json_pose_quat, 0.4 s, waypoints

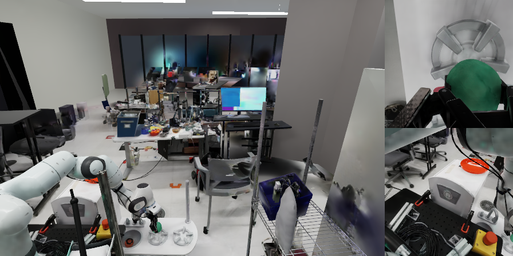R 504 -408 -294, 0 -20 -98, 99 13 -3, 55. Camera -531 -693 799, 94 4 -34, 5 -100 0
{"arm": {"position": [0.504, -0.408, -0.294], "rotation": [0.063, 0.654, 0.750, -0.075], "gripper": 0.055}}

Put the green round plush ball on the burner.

{"arm": {"position": [0.505, -0.410, -0.330], "rotation": [0.063, 0.671, 0.737, -0.059], "gripper": 0.015}}
